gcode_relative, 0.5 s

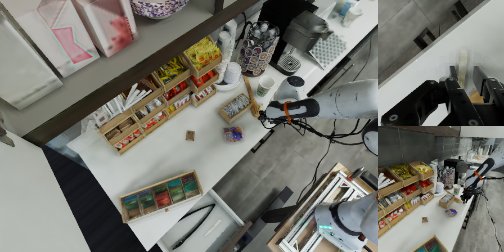R 514 -163 23, 0 1 -100, 61 80 1, 28. Camera 390 517 1037, 33 -29 -90, -65 -76 0

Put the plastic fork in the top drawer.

G91 G1 X0.0 Y0.0 Z-0.1 A0.0 B0.0 C0.0 S25.3
